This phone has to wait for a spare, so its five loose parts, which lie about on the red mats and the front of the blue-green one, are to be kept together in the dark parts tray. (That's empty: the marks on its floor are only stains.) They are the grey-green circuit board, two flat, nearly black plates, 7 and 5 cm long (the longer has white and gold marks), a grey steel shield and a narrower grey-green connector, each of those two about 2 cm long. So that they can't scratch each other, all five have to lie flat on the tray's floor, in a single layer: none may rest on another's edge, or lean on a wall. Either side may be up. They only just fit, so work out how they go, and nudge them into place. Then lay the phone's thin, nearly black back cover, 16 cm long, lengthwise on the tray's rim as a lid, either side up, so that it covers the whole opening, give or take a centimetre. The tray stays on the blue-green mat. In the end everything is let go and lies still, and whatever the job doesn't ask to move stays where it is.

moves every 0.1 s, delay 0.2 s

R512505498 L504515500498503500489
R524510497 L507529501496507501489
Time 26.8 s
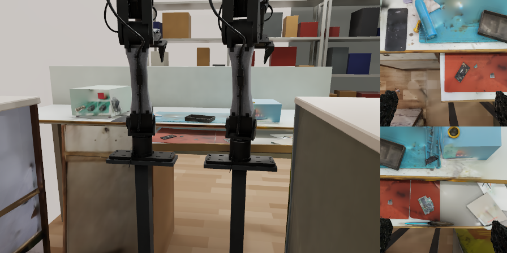C513 R558502523504587548599503486094 L463502532505588548599501486092

R532514496 L510540501495510501494
R524509500502497500500 L510526503499509501500
R522508504503495500500 L512522504502511501487
R525509504503494500500 L513523505502512500488
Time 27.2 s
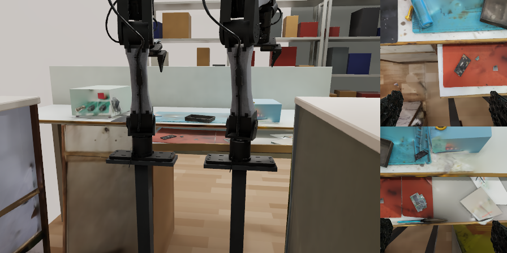C513 R567506520506589546598502482094 L465515532507592538598501481081

R532512503503495500500 L515533504500514500494
R524510504503495500500 L513524505501511500500
R523509504504494500500 L514525505501512500488
R525509504504494500500 L515527506501513500488
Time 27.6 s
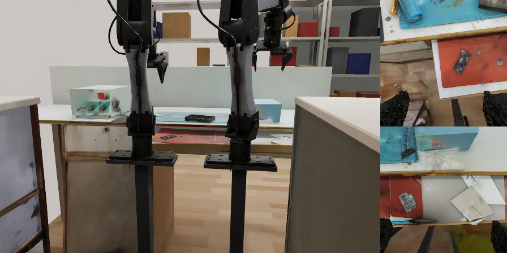C513 R577510518506589546598503482094 L467526532509594534596501472069

R532512502504495500500 L516536505499514500494
R524510504503495500500 L514526504499512500500
R523510504503495500500 L514527506499512500488
R525509503504495500500 L515532507498512500488
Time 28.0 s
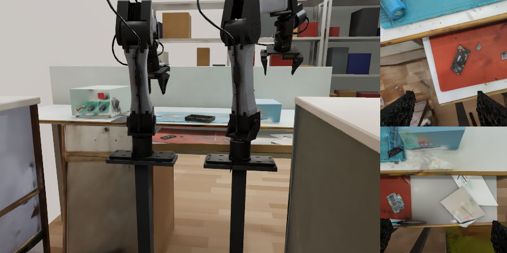C513 R585514517506589546598503482094 L469535531510595530593502464061

R532512501504496500500 L516543504496513500494
R526509502504496500500 L514533503497511500500
R513503505504495500500 L513532504498511500500
R503498506504495500500 L514532506498512501500
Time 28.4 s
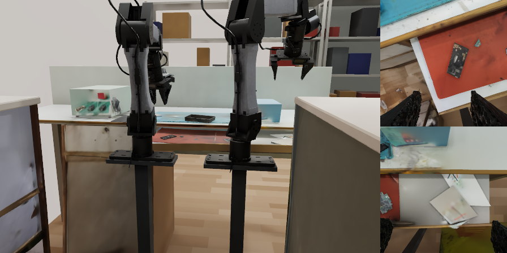C513 R594518516505589545598503483094 L473547532511596525589501454049

R500496506504496500500 L515540504496513501500
R501496505504497500500 L512534502496511501500
R501496505504497500500 L510528502498510501500
R501496505504498500500 L509523503499509501500
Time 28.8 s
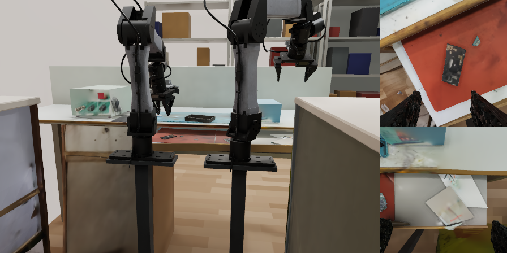C513 R594518516504589546599503485094 L476557533512597519585500447049

R501496504503498500500 L509523502498508502500
R501497503 L507522500497507502500
R501498502 L505518499498506502500
R501497501 L503515498498506502500
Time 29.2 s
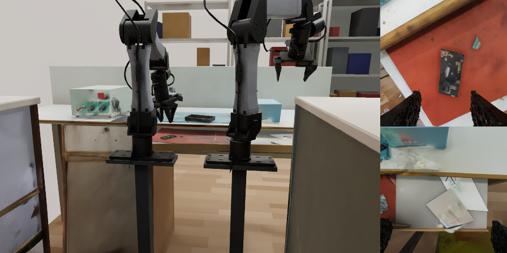C513 R594518517503588548599504487094 L478564534512598518581500442049

R501497501 L503514497498505502500
R501497500 L503514497497505502500
L503515496497505502500
L503515496497505502500
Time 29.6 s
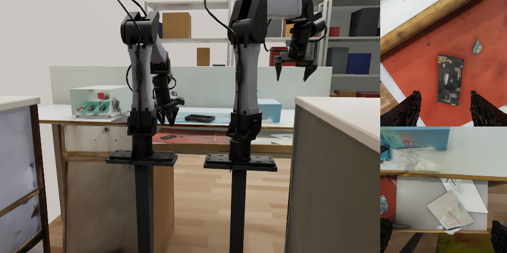C513 R594517518503587549599504487094 L479567535512598517579501439049

L502512495497504502500
L501509495497504502500
L500506495497503501500
L500506494497503501500
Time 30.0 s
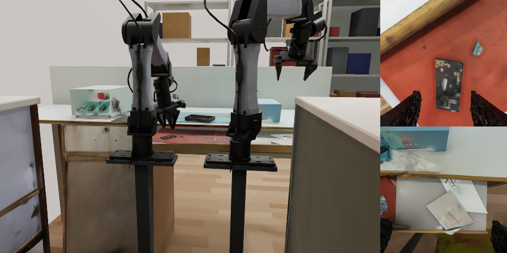C513 R595517518503587549599504487094 L479569535512598516578501438049

L500505494497502501500
L500505494497502501500
L500505494498502501500
L500504495
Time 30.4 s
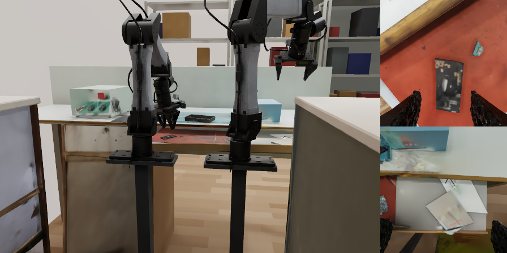C513 R595517518503587549599504487094 L479570535512598515577501437049

L500502496
hold
hold
hold
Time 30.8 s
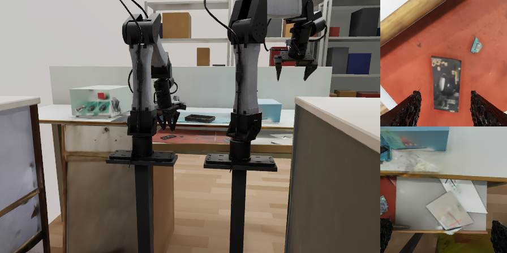C513 R595517518503587549599504487094 L479570534512598514576500436049

L500507499
L501512499
L501515499499501500500
L501513502
L501510505
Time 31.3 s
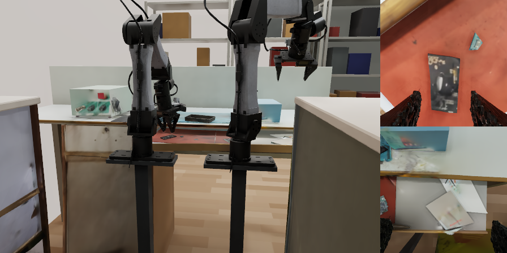C513 R595517518503587549599504487094 L479573532511599512576499435049

L501509505
L501506504
L500506503
L500507502
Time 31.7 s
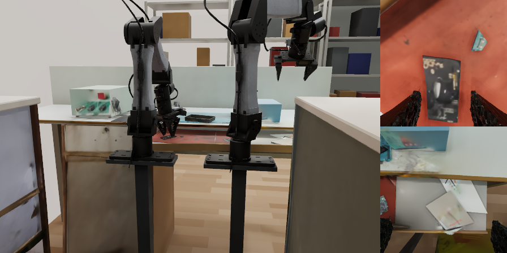C513 R595517518503587549599504487094 L479577532511599512576499435049

L500507502
L500504502
L500504503
L500504503
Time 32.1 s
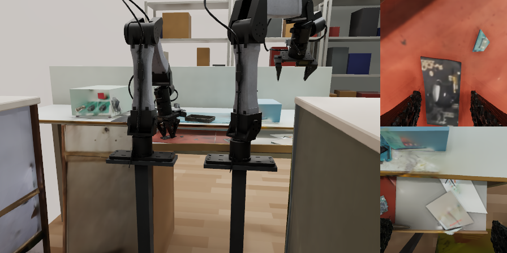C513 R595517518503587549599504487094 L479578532511599512576500435048

L500504503
L500504503502499500495
L500504503502499500495
L501504502501499499494
L502504501501499499494
L502504501500500499494
L503503500500500498494
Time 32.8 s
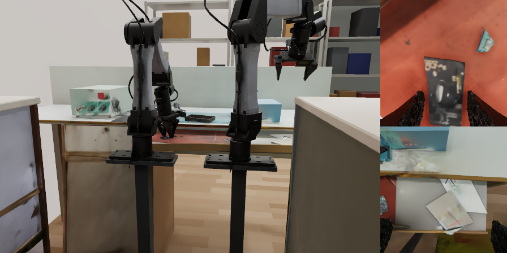C513 R595517518503587549599504487094 L478578533509599513576502435040

L504503499500500497494
L504503498499500497494
L504503497499500497494
L504503497499500498494
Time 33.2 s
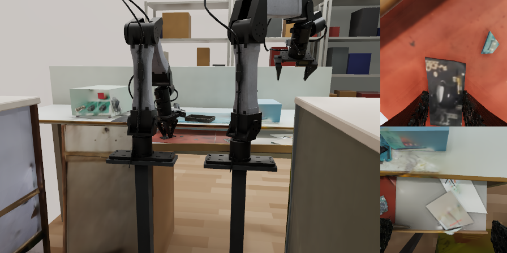C513 R595517518503587549599504487094 L478578534509598515576503435032

L503503497498500498495
L503503497498500498495
L503503497498500498507
L503503497
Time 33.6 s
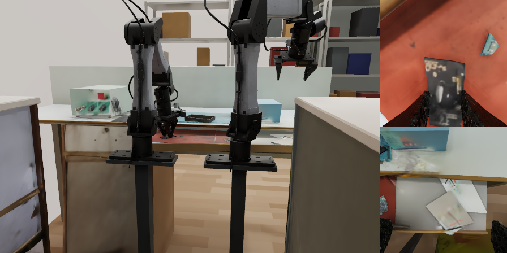C513 R595517518503587549599504487094 L478578534509598515576503435032

L503503497
L503503497
L504503497
L503503496
L503503497
L503503497
L503503497
L503503497
L503503496
L503503497
L504503497
L504491497
L503479497
L503461497
L504443499
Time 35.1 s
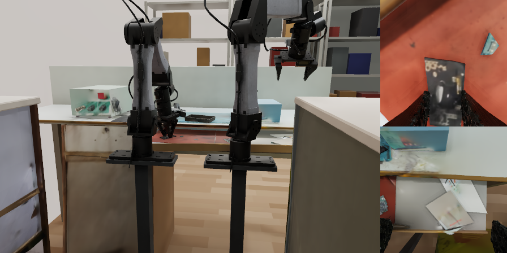C513 R595517518503587549599504487094 L478577533509599514576502435032

L503429501
L503425498
L512441500499496498500
L523457503498493498500
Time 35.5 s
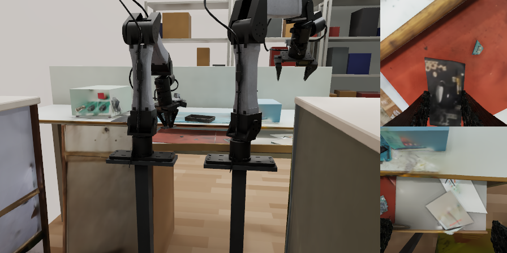C513 R595517518503587549599504487094 L479562537510598517576503435032

L530469508498490498500
L531478515497487498500
L529483521498484499500
L528484523499482500500
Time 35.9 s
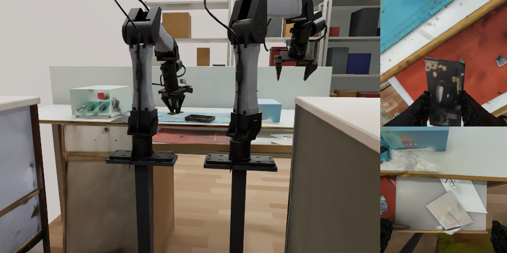C513 R595517518503587549599504487094 L489553541512598518577502436032

L529485524500482501500
L528486526501481501500
L527488527501481501500
L526491527501480501500
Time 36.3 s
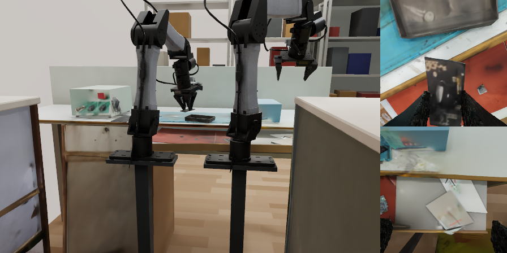C513 R595517518503587549599504487094 L502552549513598518584499446032

L525492527502480502500
L523493525502481502500
L514491518501485502500
L508495514501487502500
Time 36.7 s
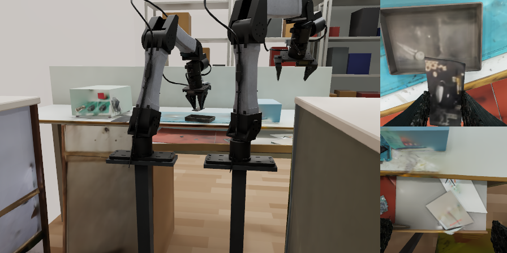C513 R595517518503587549599504487094 L514553558510597520591499458032

L504498511501489502500
L504500511501490502500
L505500511502492502500
L505497511503493502500
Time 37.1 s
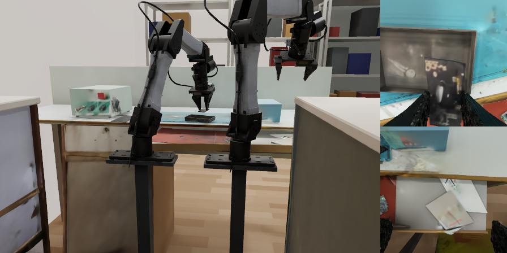C513 R595517518503587549599504487094 L518556561509598520594499465032

L504494511503493502500
L503492512504494501500
L502493512504494501500
L502494511503494501500
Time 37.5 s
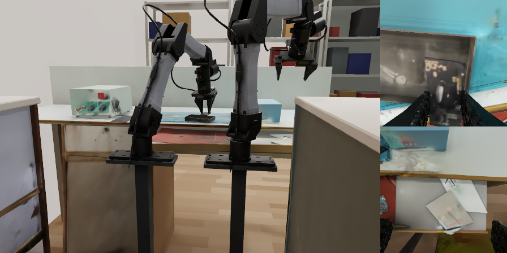C513 R595517518503587549599504487094 L520558562507598519595499468032

L503494512504494501500
L503492512504495501500
L501489510504496501500
L500487510505496501500
